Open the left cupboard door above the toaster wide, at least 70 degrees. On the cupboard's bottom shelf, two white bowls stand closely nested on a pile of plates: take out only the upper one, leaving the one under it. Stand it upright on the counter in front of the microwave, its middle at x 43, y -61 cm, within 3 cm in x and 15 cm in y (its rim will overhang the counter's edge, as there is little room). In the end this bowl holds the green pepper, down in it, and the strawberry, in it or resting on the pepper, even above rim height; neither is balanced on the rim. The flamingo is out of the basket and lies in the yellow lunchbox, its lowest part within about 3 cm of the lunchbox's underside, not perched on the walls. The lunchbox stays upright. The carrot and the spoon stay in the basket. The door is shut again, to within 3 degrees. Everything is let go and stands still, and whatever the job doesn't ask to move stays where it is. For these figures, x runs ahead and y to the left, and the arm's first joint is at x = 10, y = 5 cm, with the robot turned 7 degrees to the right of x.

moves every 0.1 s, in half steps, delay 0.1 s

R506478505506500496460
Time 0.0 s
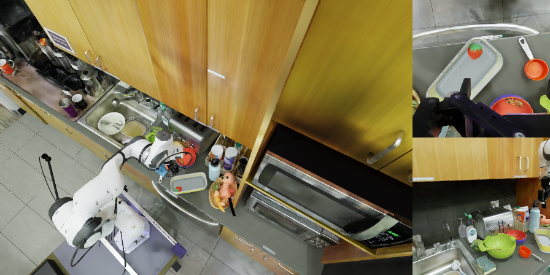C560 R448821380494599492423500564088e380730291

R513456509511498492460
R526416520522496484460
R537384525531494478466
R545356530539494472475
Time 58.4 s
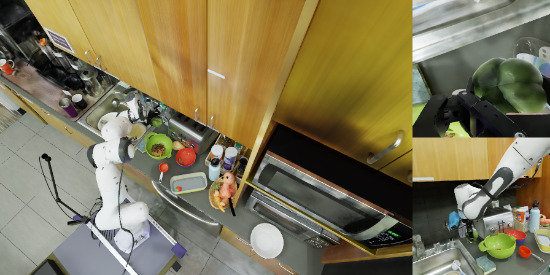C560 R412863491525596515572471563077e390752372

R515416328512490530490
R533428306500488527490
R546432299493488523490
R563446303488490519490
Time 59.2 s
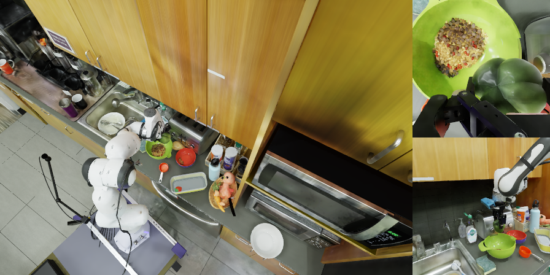C560 R436849444504600509574491567077e403729338

R597476334484500510490
R595470338487500509490
R595466338489502508490
R595462338493502505490
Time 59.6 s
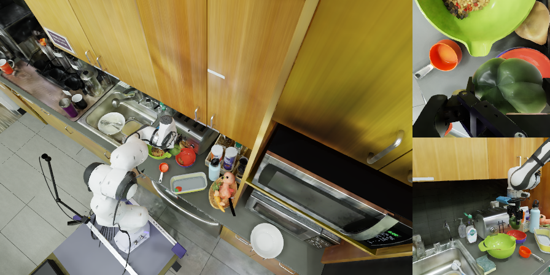C560 R451848425498600500575501566077e407727329

R597460338493502505490
R594460337496502504490
R592462336496502503490
R590468335499502502490
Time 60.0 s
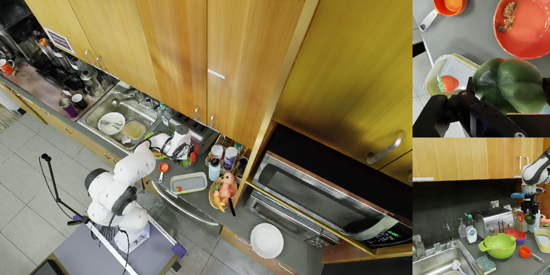C560 R469844403494600496577507563077e409726318

R586474335499502502490e482500417
R583478336499502502490e479500427
R583482336500502500490
R582486338501502498490
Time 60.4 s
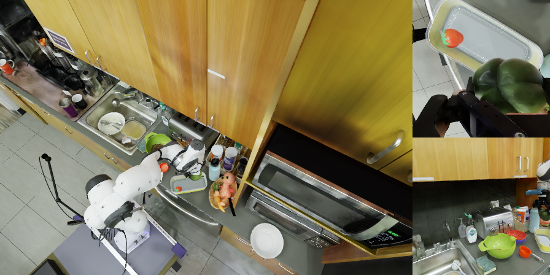C560 R486841379491600496579509561077e409726309

R580488337
R580488337501502498490
R583486340
R589486341498502499490
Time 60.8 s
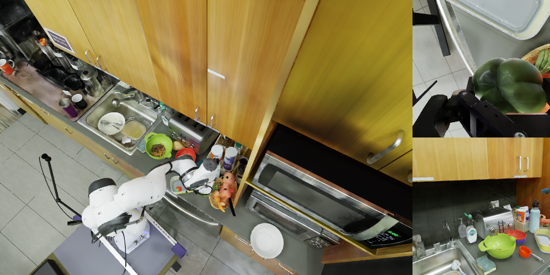C560 R500841355490600499580509559077e409726305

R593486343498502499490
R605494349
R614500358498502499490
R628508372499502497490
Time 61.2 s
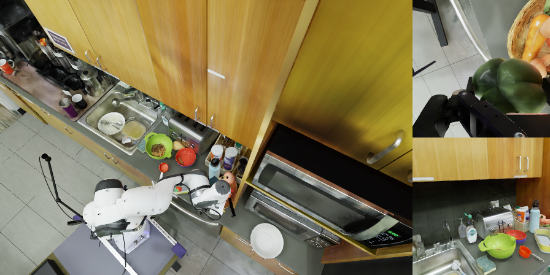C560 R515839331491600502582506558077e413727306

R642514379498502495490
R658524392497502492490
R669534401497502492490
R678546418498500490490e667596591
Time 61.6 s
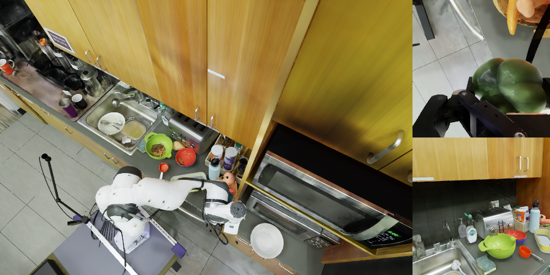C560 R535839314497600509583497555077e426731320

R680552432503500490490e668610549
R680556445507500490490
R680554450512500490490
R669564458509500491490
